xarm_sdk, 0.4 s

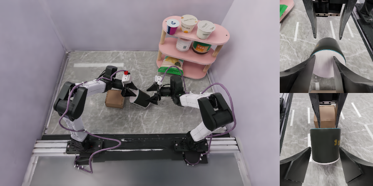R 283 -60 131, 14 97 -21, 99 -15 -1, 73. L 302 13 137, -13 -96 -23, -99 13 3, 44. Camera -187 17 949, 51 -3 -86, -2 -100 3
right.set_servo_cartesian([282.8, -60.0, 130.6, -176.3, -77.6, 77.7])
right.set_gripper_position(718)
left.set_servo_cartesian([301.6, 13.4, 136.9, 172.3, -76.4, -90.0])
left.set_gripper_position(434)

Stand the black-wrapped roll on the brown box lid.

right.set_servo_cartesian([283.3, -51.3, 127.9, -176.3, -77.6, 77.7])
right.set_gripper_position(724)
left.set_servo_cartesian([299.5, -4.3, 140.7, 173.0, -76.5, -90.5])
